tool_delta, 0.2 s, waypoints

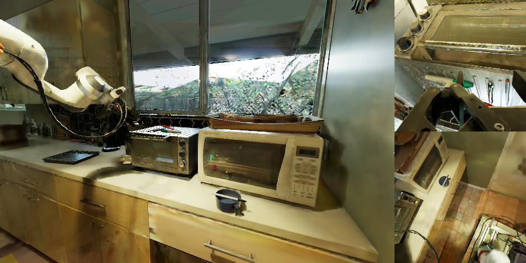R -335 113 883, 54 76 37, -79 30 54, 64. Camera 431, 0 17 99, 100 0 0

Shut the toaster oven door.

R515492485501504499524
